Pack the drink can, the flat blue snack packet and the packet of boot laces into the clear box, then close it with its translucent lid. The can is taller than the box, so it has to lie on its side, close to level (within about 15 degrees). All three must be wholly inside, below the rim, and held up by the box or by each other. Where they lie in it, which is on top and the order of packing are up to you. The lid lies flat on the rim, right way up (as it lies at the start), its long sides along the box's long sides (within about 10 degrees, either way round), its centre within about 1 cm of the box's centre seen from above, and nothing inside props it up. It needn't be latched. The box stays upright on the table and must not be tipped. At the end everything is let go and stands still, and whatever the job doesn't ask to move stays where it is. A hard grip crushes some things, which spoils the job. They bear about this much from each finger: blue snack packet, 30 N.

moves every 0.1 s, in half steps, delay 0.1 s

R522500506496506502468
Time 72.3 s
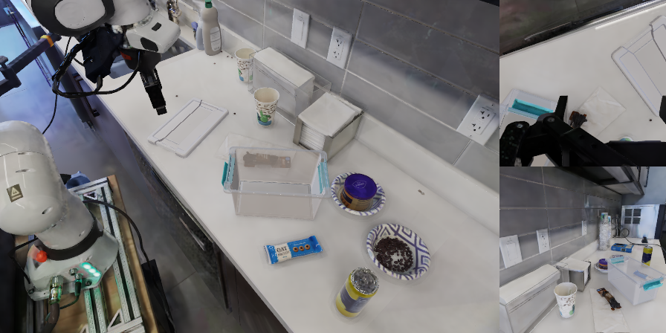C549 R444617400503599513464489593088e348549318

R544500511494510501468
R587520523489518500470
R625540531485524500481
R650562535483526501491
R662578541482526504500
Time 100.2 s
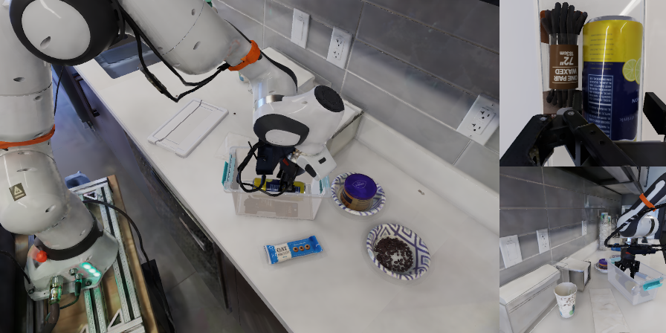C549 R518680385480597511509491599063e435546363

R501506493
R502506495
R503504497
hold
hold
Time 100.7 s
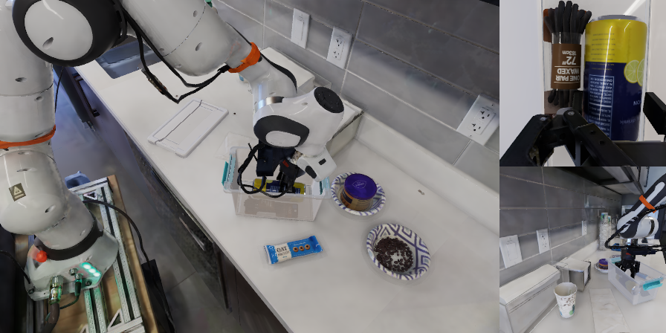C549 R518681384480597510508492599063e436546363

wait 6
R496482502
R496464502
R496440502
R492420501
R486390502
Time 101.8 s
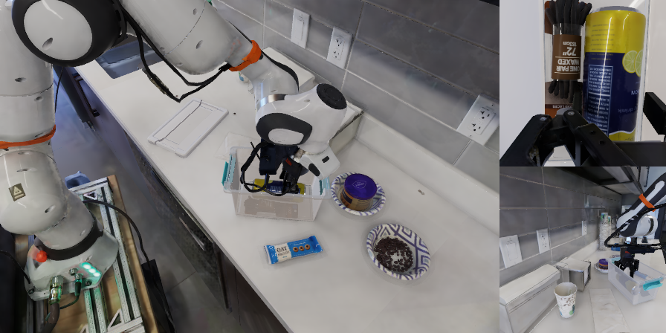C549 R521678384481598509508492599063e435546362

R481366502
R480346485500498500500
R481334467500494496500
R483344431499486492488
R484360404498482490488
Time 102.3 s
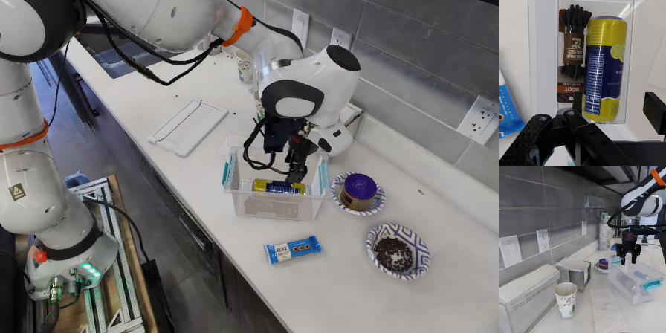C549 R523655380484598508505493600062e427540356

R486390377497476488490
R488414363496474486500
R487464360498472486500
R485506365498470486500
R485562395499474487500
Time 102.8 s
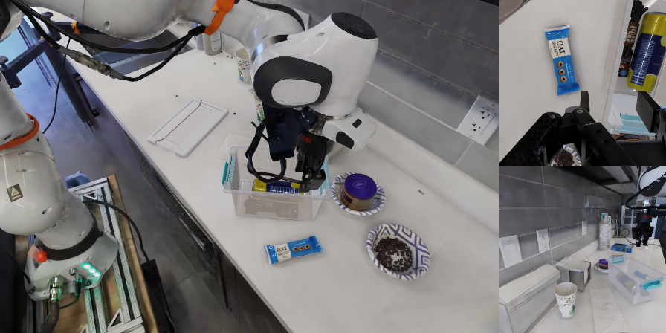C549 R526637358492600502493498600051e417535346

R487602425500478489500
R485628461500484491500
R488640481499488494500
R492644497503492497500
R493642505504494498500
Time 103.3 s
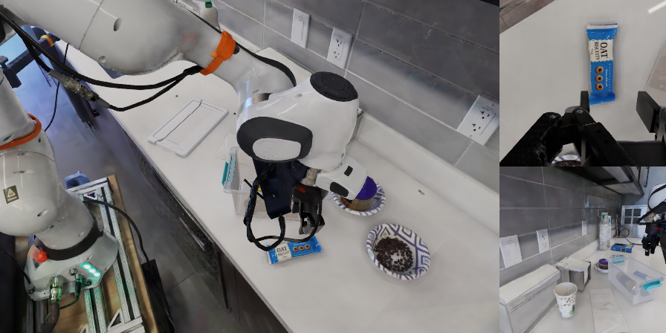C549 R525652341499600498482502598051e418535344

R496620506506496498500
R498598505
R499560507
R500530509
R498508510506500498500
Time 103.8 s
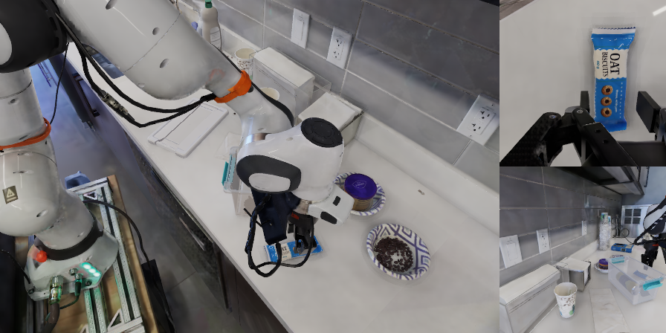C549 R525674340499600497479502598051e429540350

R498498512507500497500
R498498512507500497500
R498498512507500497500
R497498508
R496498506
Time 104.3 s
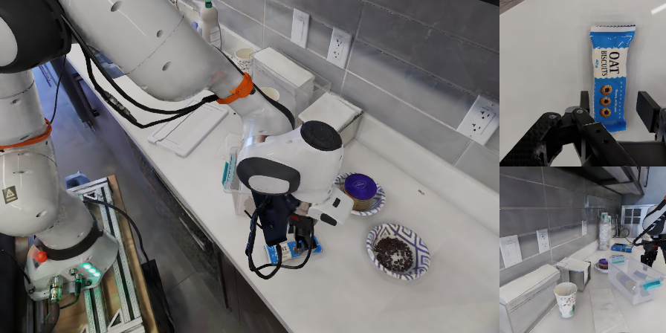C549 R525675340499600499479501598051e430540351

R493498505
R493498503
R493498503
R494496502
R496496502
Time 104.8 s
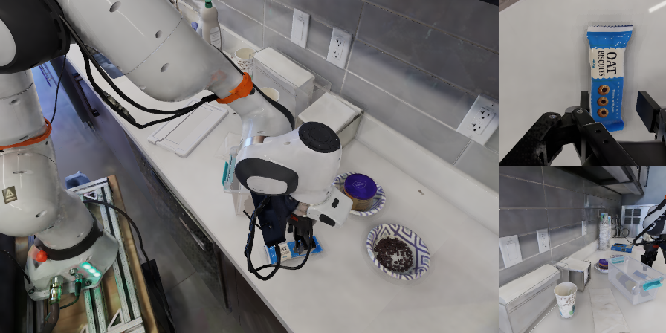C549 R525675341500600500479500598051e430540351

R500498500
hold
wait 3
R502524499498498501500
R504546500498494501500
R504568500
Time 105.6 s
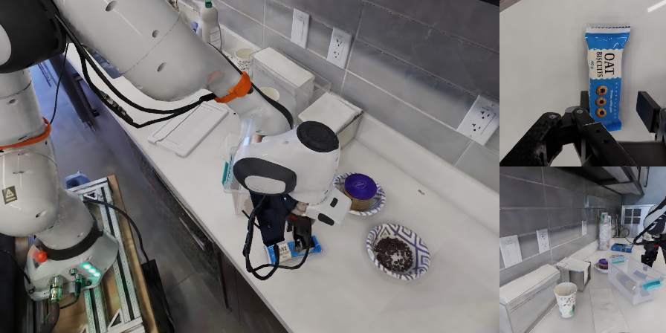C549 R524675342500600501478499598051e429540350

R506584498
R508576494
R510564493
R511548495
R514538496
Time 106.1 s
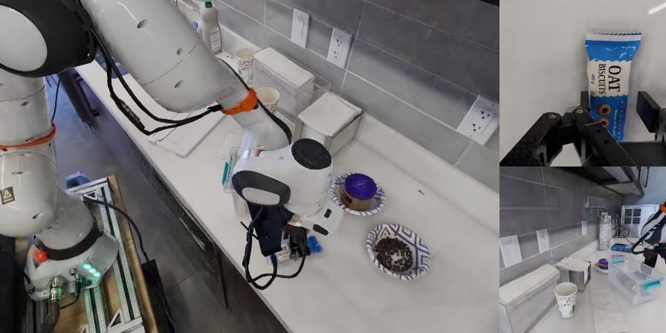C549 R523686342500600501476499597051e435544353

R514526496
R514518496
R514514496
R514512498
R514510498
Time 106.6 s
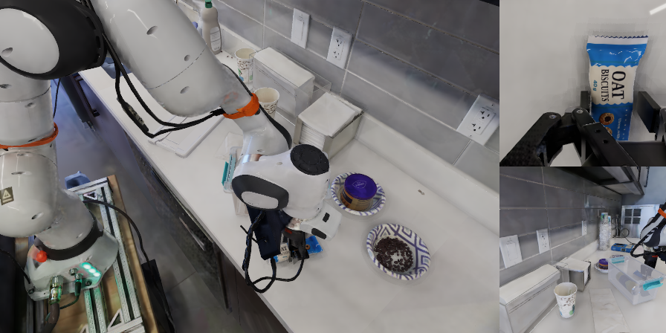C549 R523689342500600500476500597051e437545354

R514510498
R513508499
R508506499
R504502498
hold
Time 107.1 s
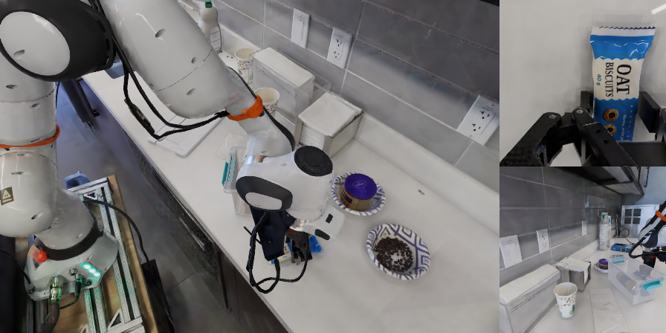C549 R525690341500600500476500597051e439546354

hold
R496498502
R496498502
R496498502501500502484
R496500502501500502484
R494498501501500502486
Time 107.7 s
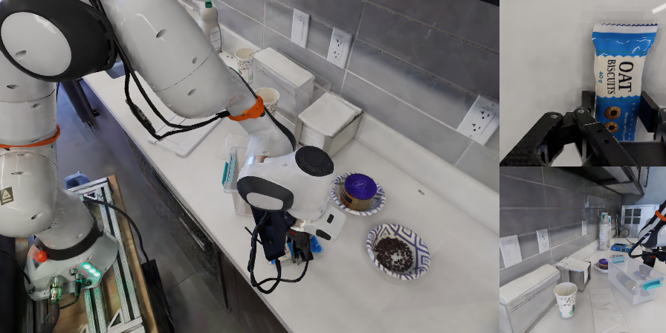C549 R526690341500600499476501597044e439547354

R490498502
R488500503
R488500503
R488500503
R488500503
R488500503
R488500503
R488500503
R488500503
R488500503
R488500503
R488500503
R488500503
R488500503
R488500503
R488500503
R488478503
R488454503
R488406503
R486360504
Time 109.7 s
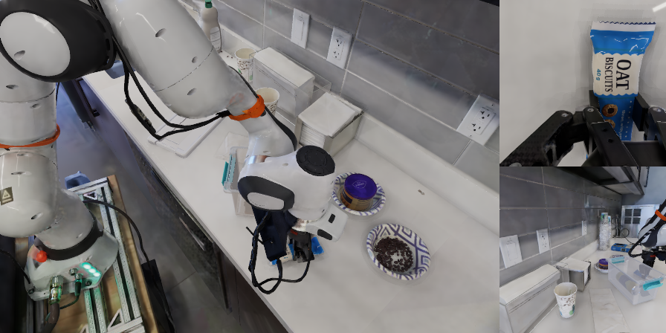C549 R527688341501600500476500597035e438546354

R483322507
R477302512501506502500
R467300530501510502500
R460308544499512503500
R450340581499518503500
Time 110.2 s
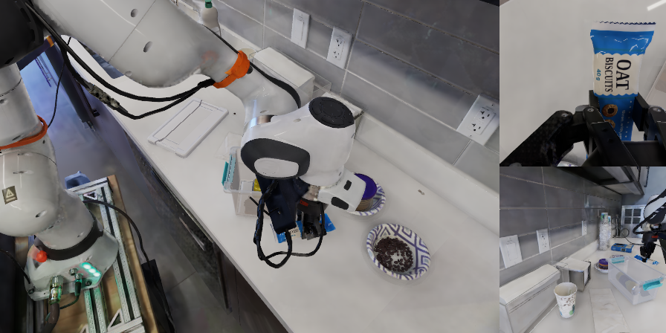C549 R528659343501600501477500597035e423537347

R442370608497524503500
R437426636497528503500
R435470651495530504500
R435506651493532505500
R434526644493532505500
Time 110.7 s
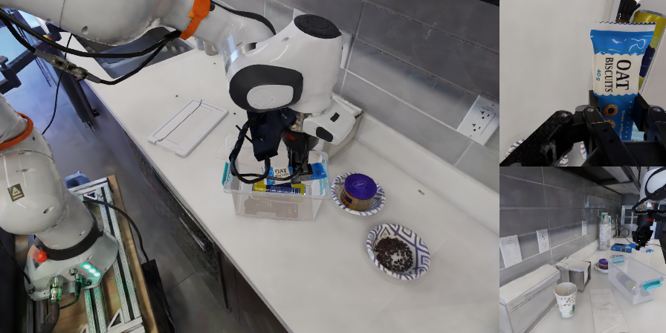C549 R522640367502600503490497599035e410533344

R444532616493530503500
R456532594492526501500
R476524550493520499500
R488516518495514498500
R495508498495508498500
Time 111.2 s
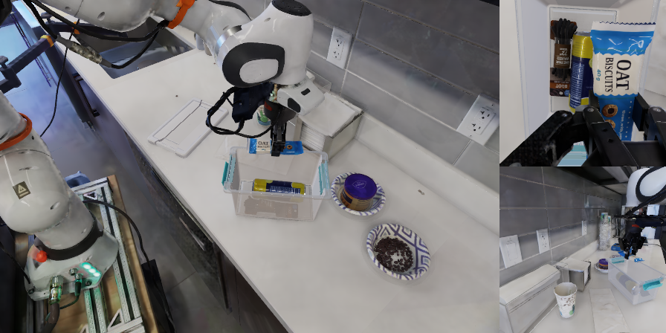C549 R514645389499600502504498600035e411533348

R496504491497506497500
R496502491497506497500
R496502491497506497500
R496502491
R495502493
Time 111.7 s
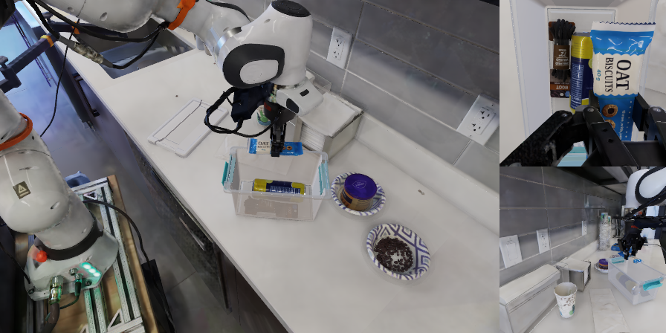C549 R514645389499600501507499600035e411533348

R495500498
R494496501
R494494501
R496494500
R497496499
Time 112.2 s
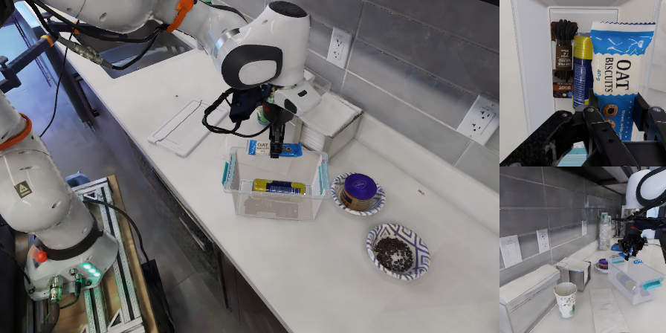C549 R513646389500600500508500600035e411533348

hold
hold
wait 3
R512514493
R523528483
R535548474
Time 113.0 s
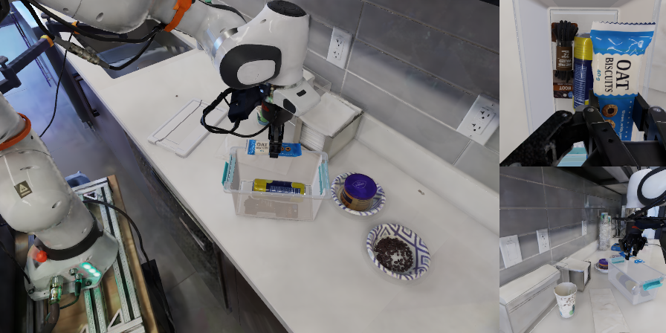C549 R513645388500600500508500600035e410533348

R546566469500500500500
R541582478
R532594488
R521600498
R514600503
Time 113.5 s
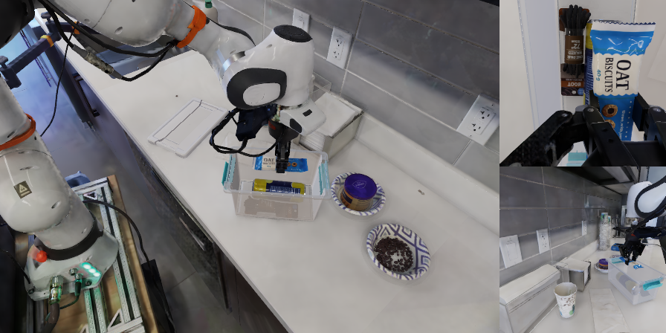C549 R517654383501600499509501600035e415535351

R512588503
R510576502
R511562504
R511552504
R509536505
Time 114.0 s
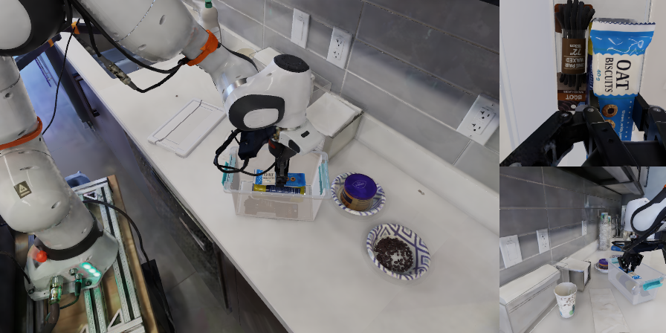C549 R518670383501600498509502600035e422538357

R509524505
R509516505
R509510505
R507510506505500502508
R507510506503500503508
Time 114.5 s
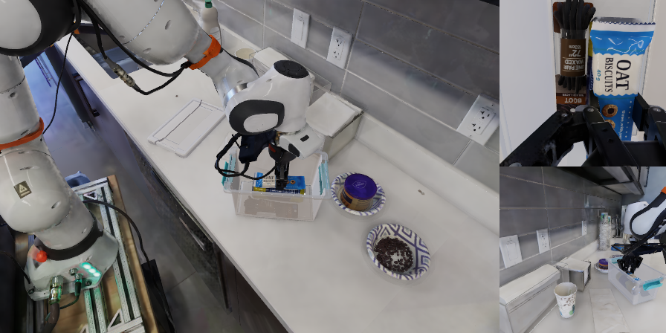C549 R518672383501600498509502600036e424539358

R508510503503500503507
R510508502
R510506502
R507502501
R503500503
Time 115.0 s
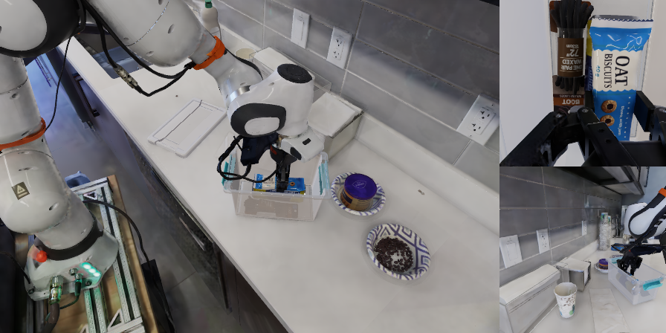C549 R519673383500600500509500600043e425540358

hold
hold
R497498499
R496498500
R496498500
R496498500
R496498500
R496498500
R496498500
R496498500
R496498500
R496498500
R497498499
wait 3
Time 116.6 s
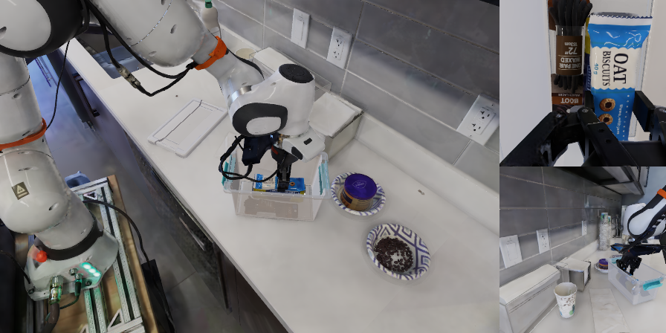C549 R519674384500600500508500600043e426540358

R499478498
R500458500
R500420500
R499386498
R488358507497490497500
R475344517497480497500
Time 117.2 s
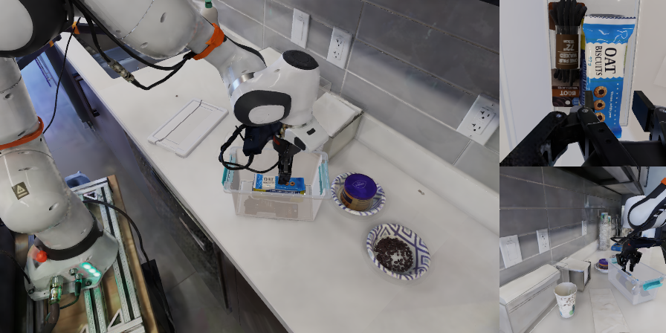C549 R520664385498600501508499600043e422538356

R442374552497464497500
R414410579497452497500
R393462601497442497493
R382502610496438495493
R381532607496436495494
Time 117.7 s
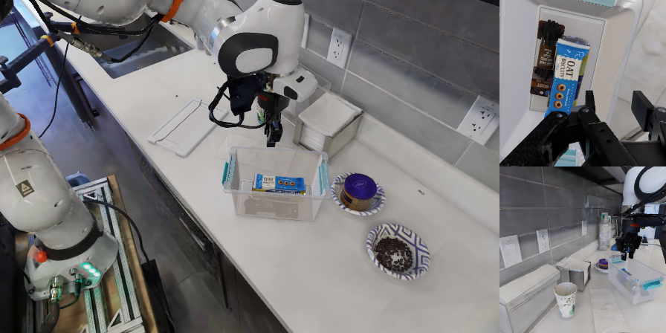C549 R510643396498600502489498599042e410533348

R384544603496438495500
R392548604499438492500
R398550606500440491500
R400550607500440491500
R403552608501440493500
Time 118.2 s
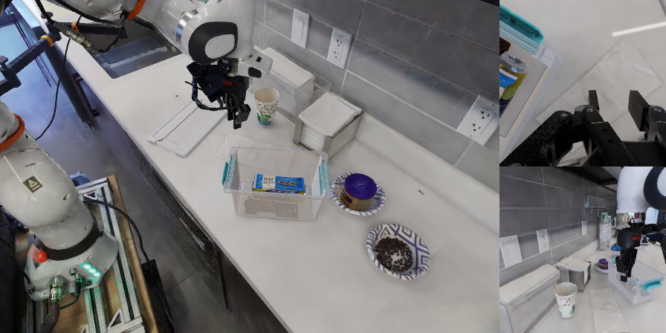C549 R484650421496600499451499587036e405532351

R409558607503442492500
R415568609503442492500
R423582603504446494500
R429594598502448495500
R450604576503456497500
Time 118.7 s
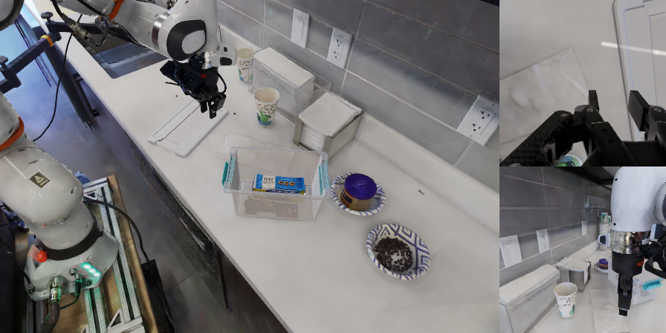C549 R466657438498600499426499567036e404533356

R468610557503464497500
R492582536503476497500
R505554522503486497500
R510526518505492496500
R512510517505494496500
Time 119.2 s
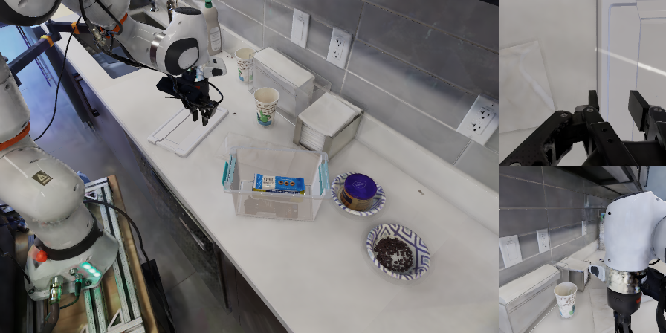C549 R457673447498600497415499552036e409537367

R512504517507494495500
R511506515505494496500
R509508511503496497500
R505508507
R504508505
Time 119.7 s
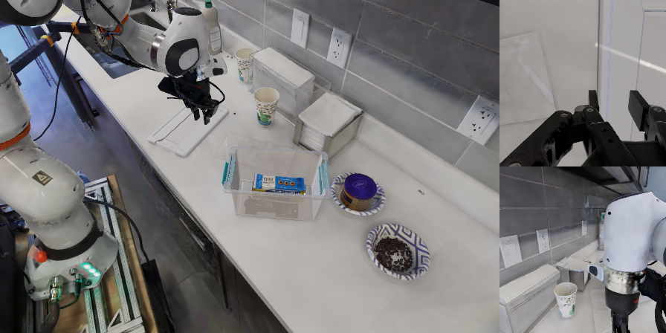C549 R458673449499600500414500551036e409537368

R503504503
hold
hold
hold
hold
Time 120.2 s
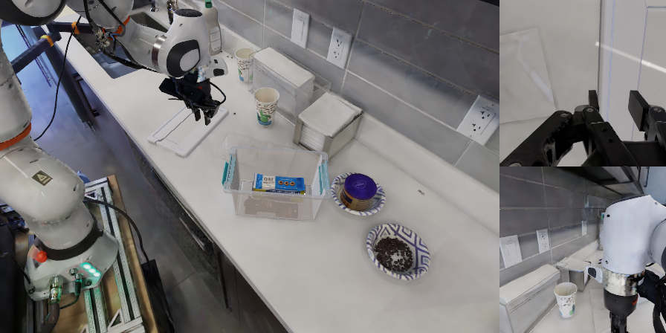C549 R459674449500600500413500550036e410537369

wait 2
R502518506
R508534514
R511556519500500500500
R511572521
R510568518
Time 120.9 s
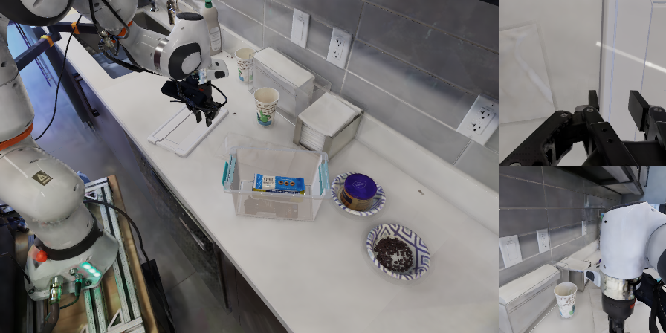C549 R459676450500600500413500550036e411538371

R506554513
R504540509
R503528507
R502516506
R502508504
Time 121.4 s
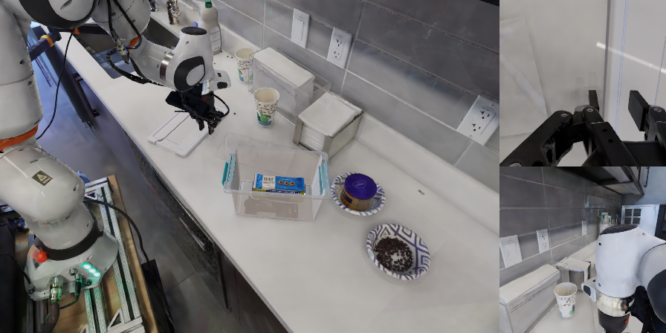C549 R460686452500600499413500550036e415543378

R502504504
R501504502
R501504502
R501504502
R501504502502500499464
R501504502500500500464
R500504500500500500466
